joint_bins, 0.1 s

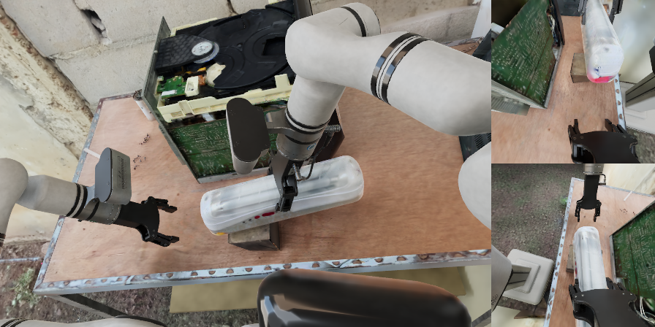R joints -36 -78 -25 -49 6 -72 112, 308 128 156, 0 35 -94, 94 31 12, 63. L joints 5 -44 71 90 64 92 -108, 264 368 71, 23 -39 -89, -95 -30 -11, 62. Camera 1 4 689, 54 29 -79, 16 -96 -24

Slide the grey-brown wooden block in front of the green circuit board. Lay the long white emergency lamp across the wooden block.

133 120 128 136 129 128 141 95 133 123 124 119 125 131 138 255
